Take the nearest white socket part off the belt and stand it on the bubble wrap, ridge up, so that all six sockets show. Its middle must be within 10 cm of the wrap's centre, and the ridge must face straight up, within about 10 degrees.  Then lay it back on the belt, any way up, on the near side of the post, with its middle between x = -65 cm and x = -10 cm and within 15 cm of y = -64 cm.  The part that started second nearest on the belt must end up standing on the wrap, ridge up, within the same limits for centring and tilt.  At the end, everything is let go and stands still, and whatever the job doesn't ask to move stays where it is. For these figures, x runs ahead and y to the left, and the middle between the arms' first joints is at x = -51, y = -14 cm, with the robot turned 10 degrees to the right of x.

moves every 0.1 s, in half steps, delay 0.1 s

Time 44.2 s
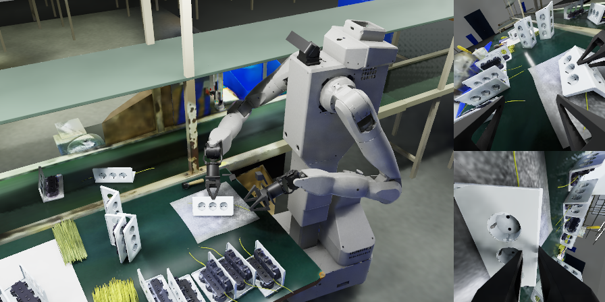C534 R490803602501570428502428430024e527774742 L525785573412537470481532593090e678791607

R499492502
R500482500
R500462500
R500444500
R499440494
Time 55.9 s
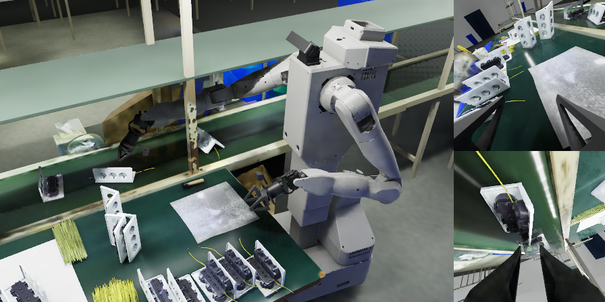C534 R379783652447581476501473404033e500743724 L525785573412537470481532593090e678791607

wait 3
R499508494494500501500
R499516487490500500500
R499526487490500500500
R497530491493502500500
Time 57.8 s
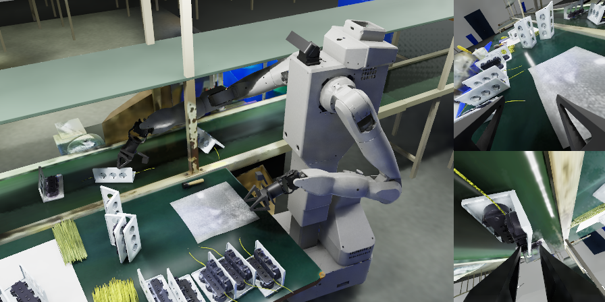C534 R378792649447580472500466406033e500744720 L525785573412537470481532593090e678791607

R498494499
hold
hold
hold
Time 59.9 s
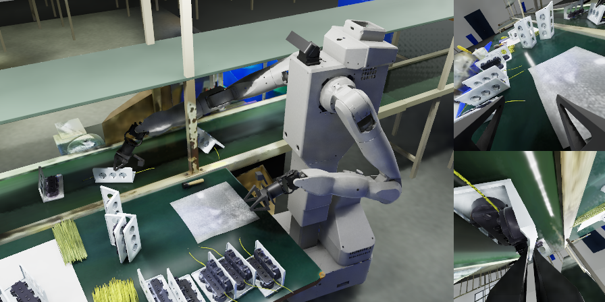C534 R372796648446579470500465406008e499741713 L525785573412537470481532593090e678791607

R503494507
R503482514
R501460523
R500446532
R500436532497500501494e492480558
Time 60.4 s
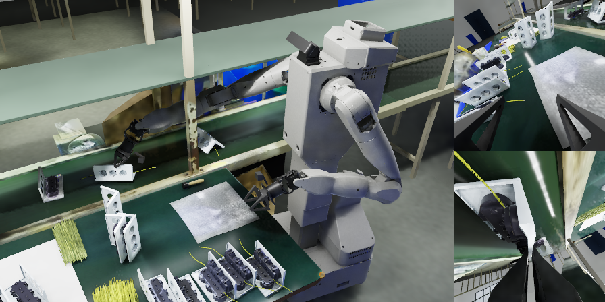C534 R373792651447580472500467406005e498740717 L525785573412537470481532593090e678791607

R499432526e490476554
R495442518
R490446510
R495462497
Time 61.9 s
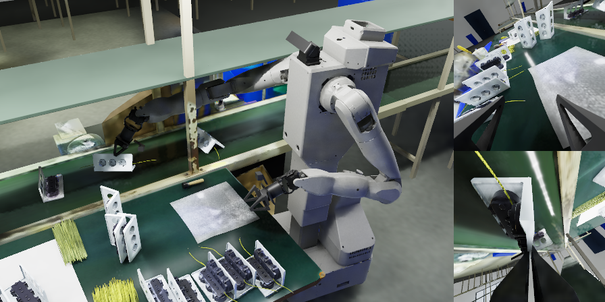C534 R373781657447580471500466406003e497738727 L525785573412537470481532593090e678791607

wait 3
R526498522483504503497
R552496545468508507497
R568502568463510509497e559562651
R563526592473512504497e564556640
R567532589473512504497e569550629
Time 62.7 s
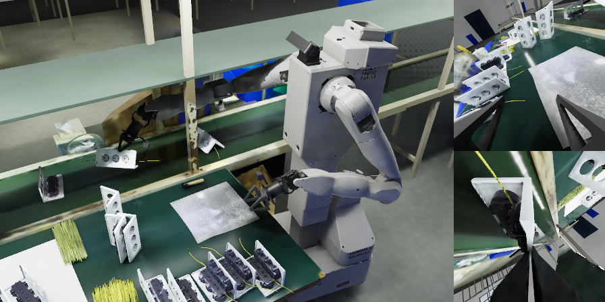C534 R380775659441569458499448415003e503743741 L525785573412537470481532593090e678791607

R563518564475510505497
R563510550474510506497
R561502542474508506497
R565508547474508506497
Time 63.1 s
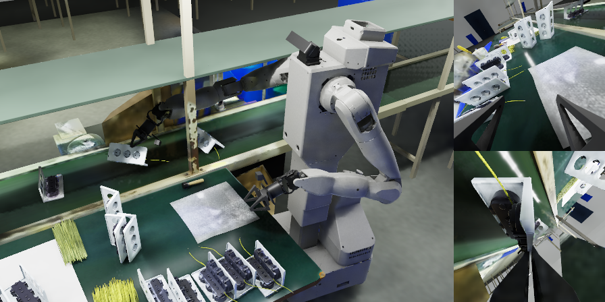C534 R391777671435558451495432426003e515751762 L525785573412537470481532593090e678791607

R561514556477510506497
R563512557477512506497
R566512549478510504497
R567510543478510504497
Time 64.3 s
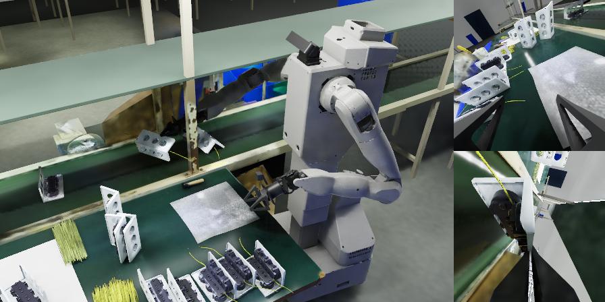C534 R423776693418524449493406467003e547752796 L525785573412537470481532593090e678791607

R545496519488506504497e539498524
R550514519493506500497e540500523
R557514522487508501497
R549502514488506504497
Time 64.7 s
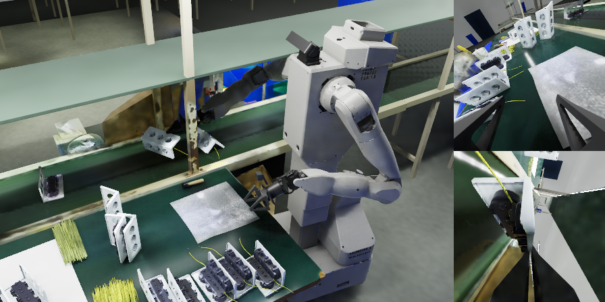C534 R431775698414517453494403477003e554751800 L525785573412537470481532593090e678791607

R554510513490504500497
R562510518487508501497
R570496518486508507497
R575510517486508503497
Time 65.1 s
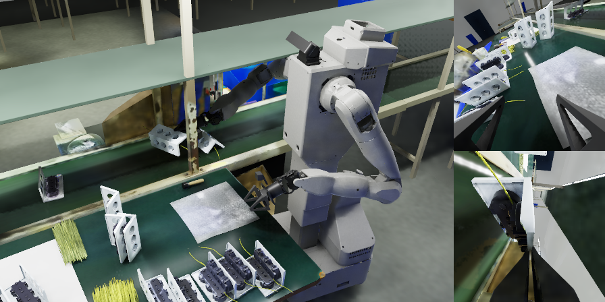C534 R441773702410509457496401487003e562750804 L525785573412537470481532593090e678791607

R555516511491506499497
R558514508491506499497
R563502507489506502497
R601494511482510505497
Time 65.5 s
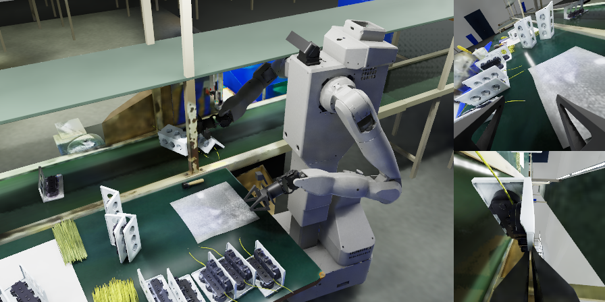C534 R451775705408505462496400495003e570749807 L525785573412537470481532593090e678791607

R636514499479510498497
R664522491476512496497e622522506
R681518469477506494497e628530497
R690514453477502494497e633534489
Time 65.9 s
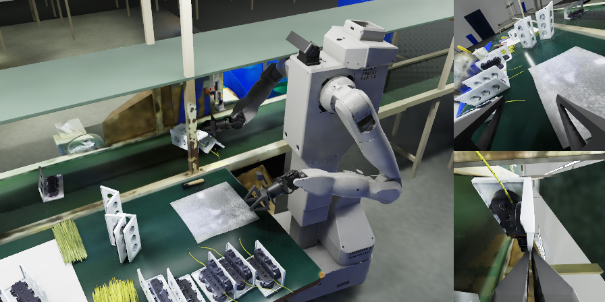C534 R469775705406501467497400505003e582750809 L525785573412537470481532593090e678791607

R687514429480496494497e619536482
R677516410483490493497e603538473
R645518398487484491497
R603510406491484496497
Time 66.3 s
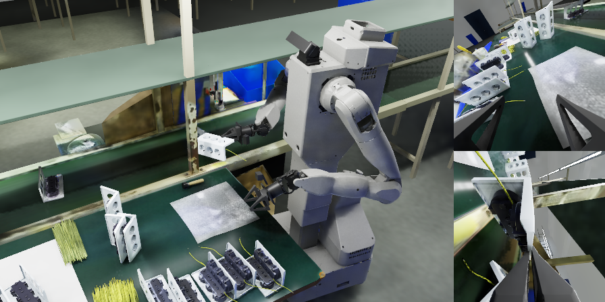C534 R502780691407503463491402515003e600757805 L525785573412537470481532593090e678791607

R575494394491480503497
R568496379491476503497e523568441
R547502367495472504497e509578426
R529506362497472505497
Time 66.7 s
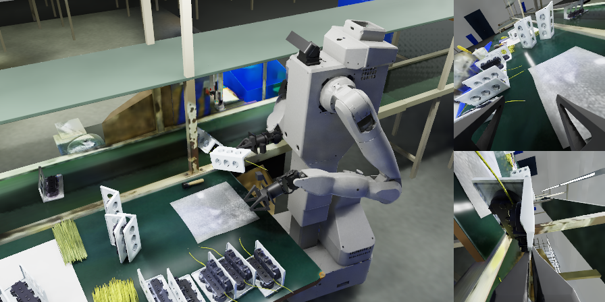C534 R518783670414503450487402516003e603767797 L525785573412537470481532593090e678791607

R498502354499466509497
R479494364500466514497e430570421
R476492394501472513497e439552437
R468496398501474513497e434546438
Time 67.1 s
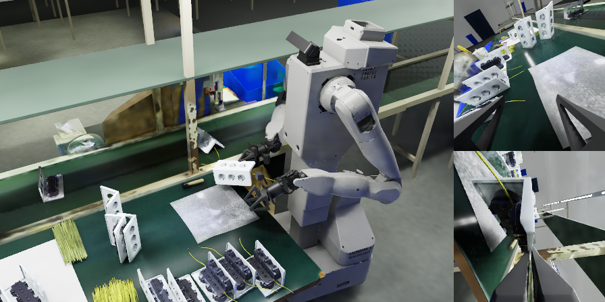C534 R518786648424502435487402513003e597779785 L525785573412537470481532593090e678791607

R470492424500480510497
R462494428502480511497
R468492440502482511497
R460496431505478511497
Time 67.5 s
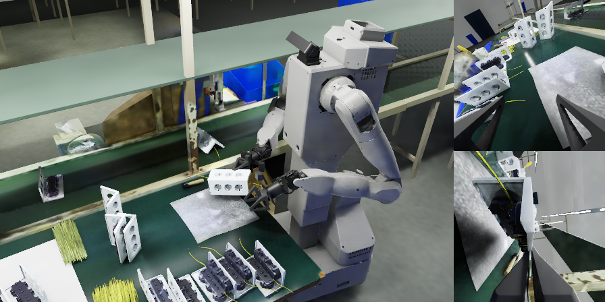C534 R511787633434500425490401509003e586785776 L525785573412537470481532593090e678791607

R469494445503482509497
R458498437503480509497
R467496449502484508497
R457500442504480508497
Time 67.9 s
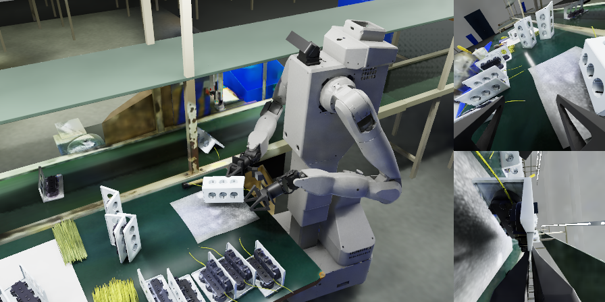C534 R504789622444500417494400504003e574788768 L525785573412537470481532593090e678791607

R450504435503478509497
R448514441504480508497
R455516452503484507497
R479516471499490504497
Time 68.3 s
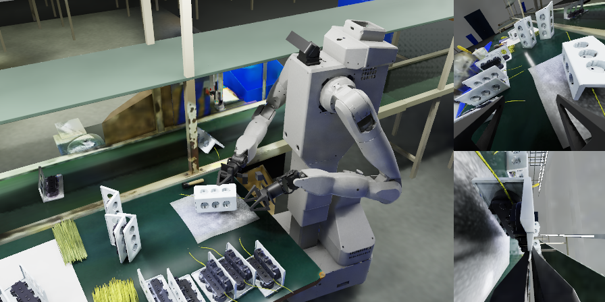C534 R494792611455501411499400499003e564789760 L525785573412537470481532593090e678791607

R492520483499494502497
R507512490
R514508493
R512500493
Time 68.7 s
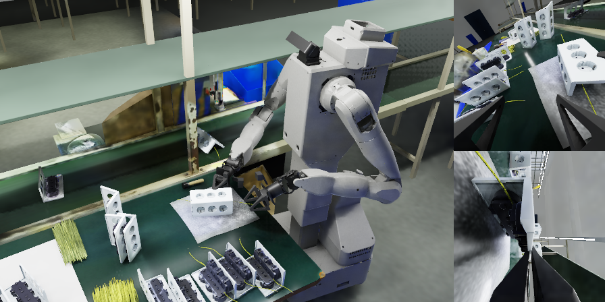C534 R490795609457501410501400499003e560789756 L525785573412537470481532593090e678791607

R512500493
R507498497
R506498499
R504498501
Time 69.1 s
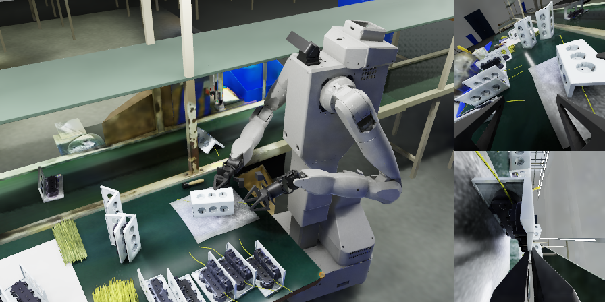C534 R491795608458500409500400499003e560789756 L525785573412537470481532593090e678791607

R503500499
hold
hold
R499502504504500501514
R500504510509500501508
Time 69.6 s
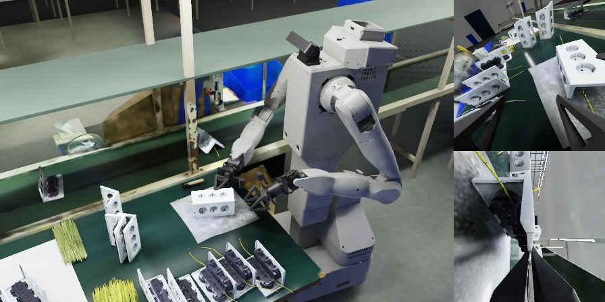C534 R492795608458500409500400499004e560789757 L525785573412537470481532593090e678791607

R500510514518500502520
R494522520525500502512
R491524520534502504522
R492526519540502505515
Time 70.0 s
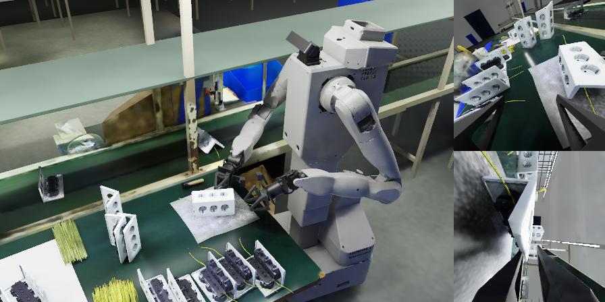C534 R492796610458510410502401488026e558787759 L525785573412537470481532593090e678791607

R495526511544500506523
R494526505546500507516
R492524497548500508522
R493518493548500508514
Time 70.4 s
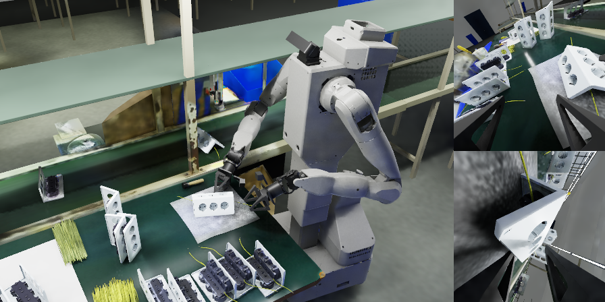C534 R492803612458537417505410457054e551784760 L525785573412537470481532593090e678791607

R493508493542500507518
R494498491534500506512
R492498502523500506507
R492500512515500503500
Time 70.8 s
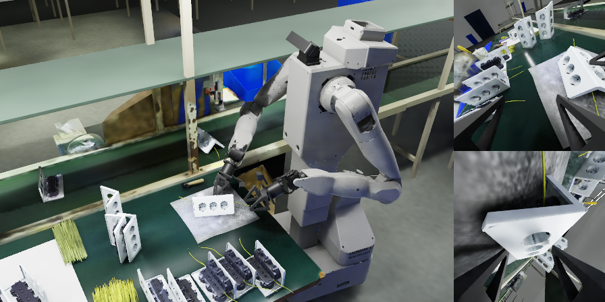C534 R492805612456556430509425434074e544782755 L525785573412537470481532593090e678791607

R493502524507500500500
R493504532
R492498540
R490490546
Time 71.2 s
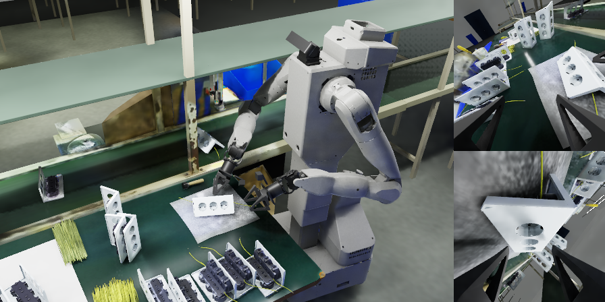C534 R491803614456557431511427432075e542780757 L525785573412537470481532593090e678791607

R490476554
R491468559506502499500
R492464555506502499500
R491466549
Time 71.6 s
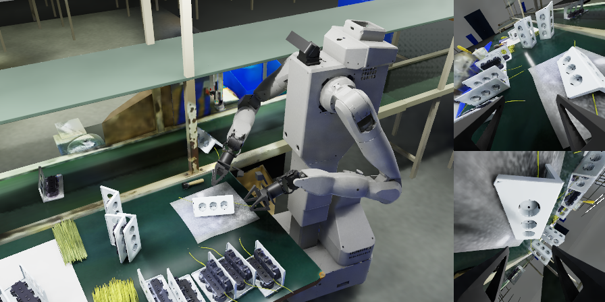C534 R490795622455557431511427433075e541776764 L525785573412537470481532593090e678791607

R494476537
R496482531
R496496519
R497506512
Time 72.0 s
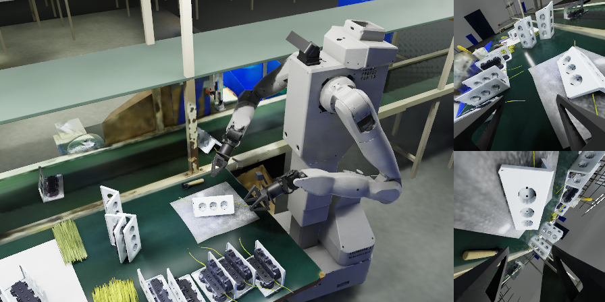C534 R490788627455557431511427433075e541772769 L525785573412537470481532593090e678791607

R496512509
R496512509
R497512508
R497508505
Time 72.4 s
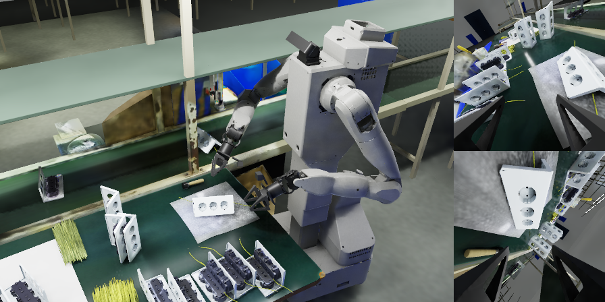C534 R490788628456558431511427432075e541772770 L525785573412537470481532593090e678791607

R497506505
R498504503
hold
hold
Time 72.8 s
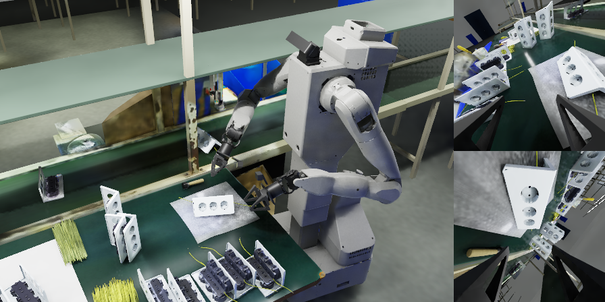C534 R489789629455558432510428431075e541772770 L525785573412537470481532593090e678791607

hold
hold
hold
hold
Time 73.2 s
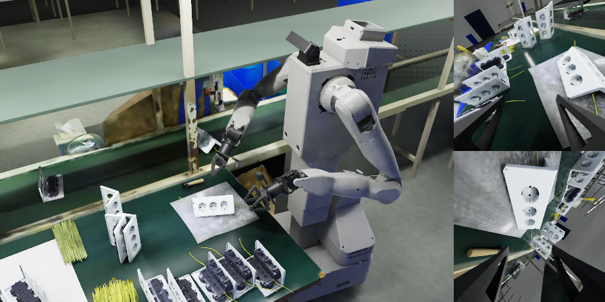C534 R489789629455558432510428431075e541772770 L525785573412537470481532593090e678791607

hold
hold
hold
hold
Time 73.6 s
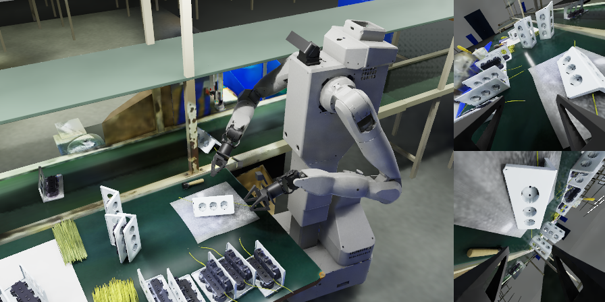C534 R489789629455558432510428431075e541772770 L525785573412537470481532593090e678791607

hold
hold
hold
hold
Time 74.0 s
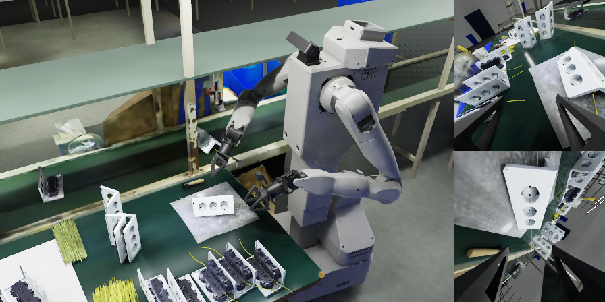C534 R489789629455559432510428431075e541772770 L525785573412537470481532593090e678791607

done
